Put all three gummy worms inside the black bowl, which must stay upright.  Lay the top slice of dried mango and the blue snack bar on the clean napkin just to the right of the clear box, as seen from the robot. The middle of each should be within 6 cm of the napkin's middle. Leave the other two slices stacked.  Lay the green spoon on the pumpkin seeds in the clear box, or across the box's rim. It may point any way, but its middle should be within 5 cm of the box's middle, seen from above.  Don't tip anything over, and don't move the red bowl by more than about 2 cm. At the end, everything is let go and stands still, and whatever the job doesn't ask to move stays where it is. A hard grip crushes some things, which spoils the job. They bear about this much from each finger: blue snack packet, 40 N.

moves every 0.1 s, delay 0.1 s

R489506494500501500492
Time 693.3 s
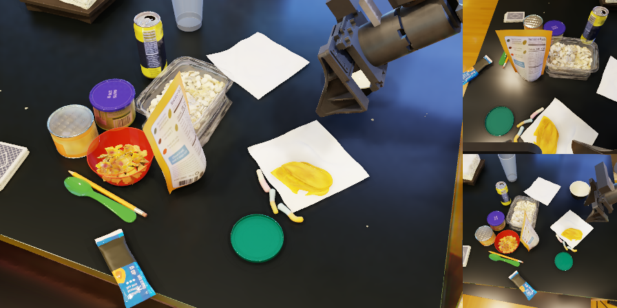C549 R532620386428566522531503595073

R478512488500502501492
R471519483499504500500
R470528482498505497500
R471532483497508497500
R471531484498509498500
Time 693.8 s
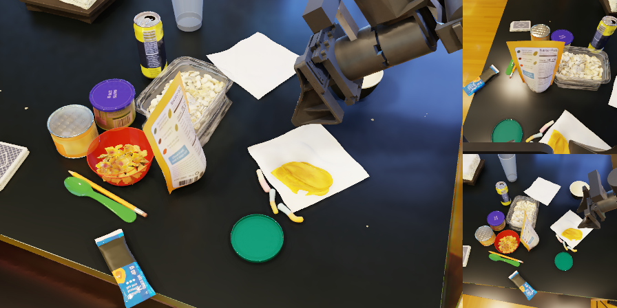C549 R521622381425562523532503595066

R471530484498510499500
R472530484498511499500
R472530484498512499500
R470527484498513500500
R468523484499513502500
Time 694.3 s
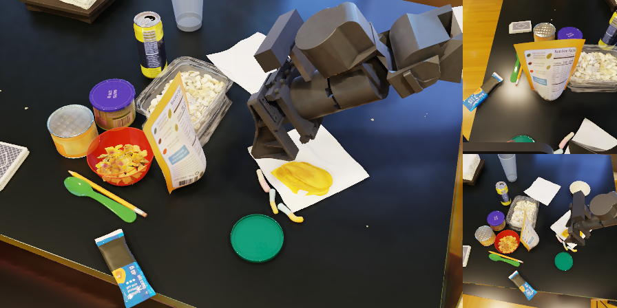C549 R509631374426561528540506591066

R467521484499513503500
R468522484499513503500
R468523485499514503500
R468524485500513502500
R468523484500513502500
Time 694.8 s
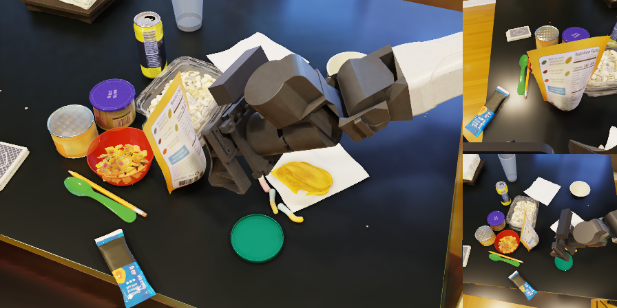C549 R495638367428558537551509585066

R467523484500512503500
R467523483500511503500
R468523483501510503500
R468524482501510502500
R469525482501509502500
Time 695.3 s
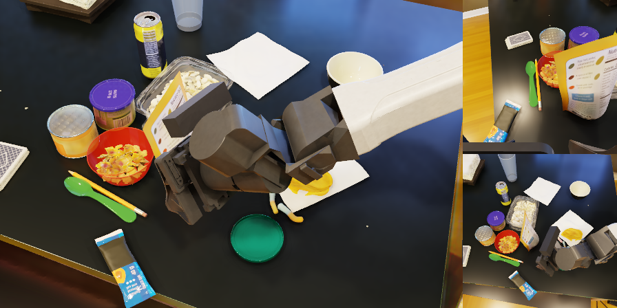C549 R481644361430554546561512579066

R469527481501509501500
R471529482502509500500
R471530482502509501500
R482525487501507500500
R485524489501507500500
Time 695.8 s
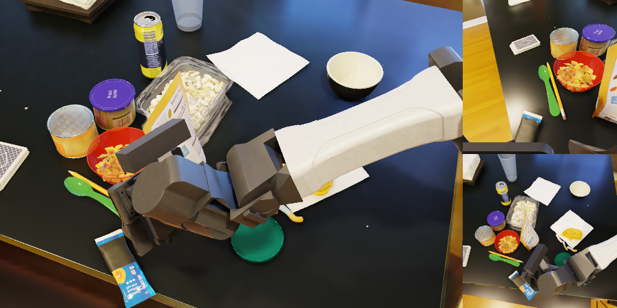C549 R467650354432551553567514573066

R485523490502507500500
R483523488502507501500
R492525489502504498500
R495526491501504498500
R496525493501504498500
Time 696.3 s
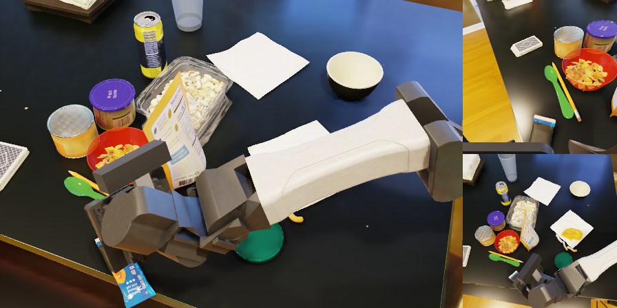C549 R461653351434549558571515568066

R495524494501504499500
R497525493502504498500
R498526492502503498500
R498525492502503498500
R498525492502503498500
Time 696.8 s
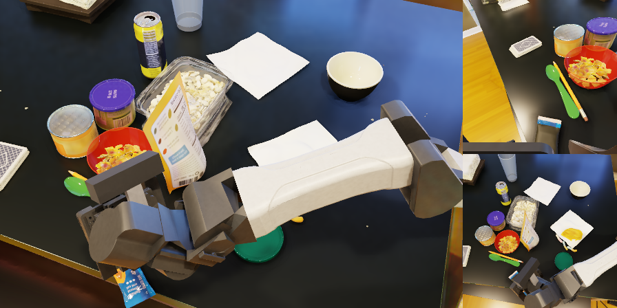C549 R458656350436547561574516565066

R499523493502503497500
R501522495502502497500
R502520495
R503519496
R503518495
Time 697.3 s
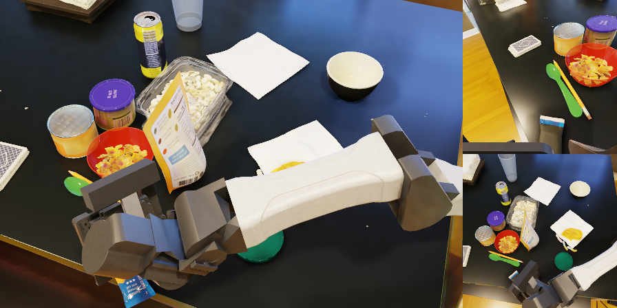C549 R457657350437546563576516564066

R503519495501500497500
R503517495
R503512497
R502506500
R502503502
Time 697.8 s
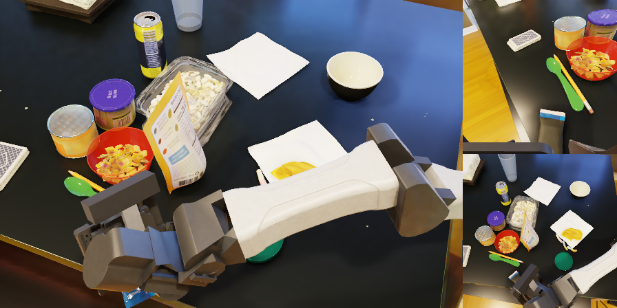C549 R457661348438547563576515564066

R502503502
R502503502
R502503502
R501502501
hold
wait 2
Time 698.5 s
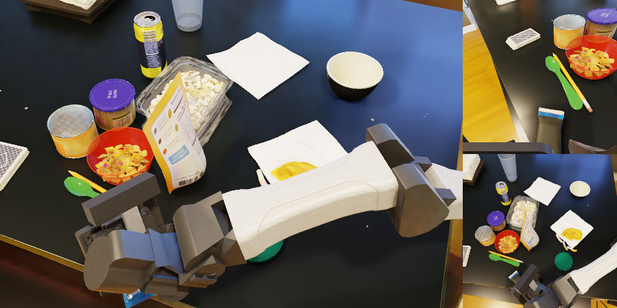C549 R458662348439547563576514564066

R501509500500501500500
R502517500500502500500
R504522499
R503517499500502500500
R502515498
R500511497
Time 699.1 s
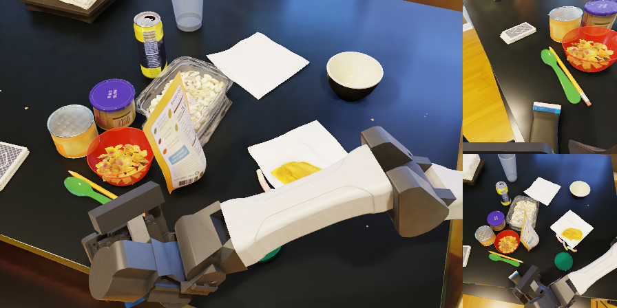C549 R459668349440548564577513562066

R501514497
R502517497
R502515497
R501514496500501500500
R501515496
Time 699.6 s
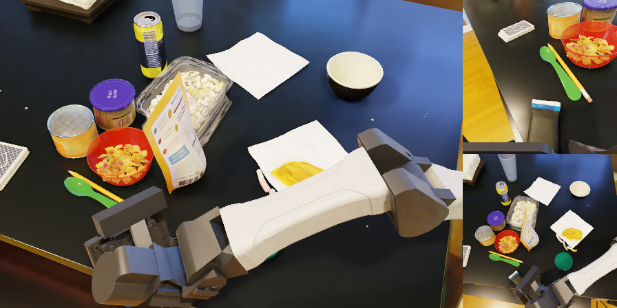C549 R459671349440547565578514561066

R501514496
R500510496
R500506496
R500506496
R500506496
R500506496
R500506496
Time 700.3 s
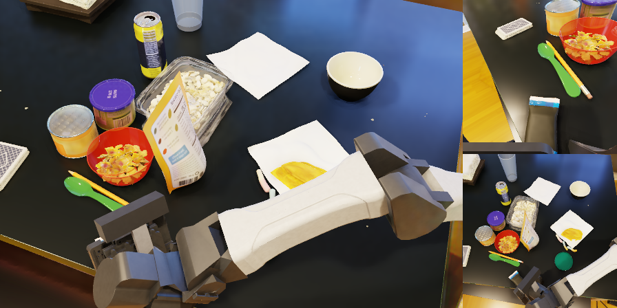C549 R459673349441547566578514560066

R500506496
R500506496
R500506496
R500506496
R500505496
